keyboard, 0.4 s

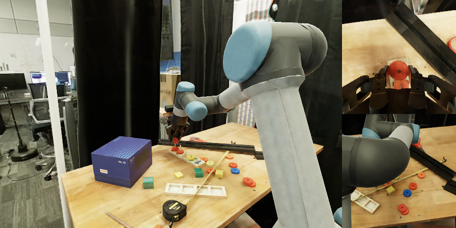R 15 361 904, -17 94 30, 87 0 49, 33. Camera 444, -1 25 97, 100 3 0

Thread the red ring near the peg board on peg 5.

> a2 f2 w3 k5 l3 x17
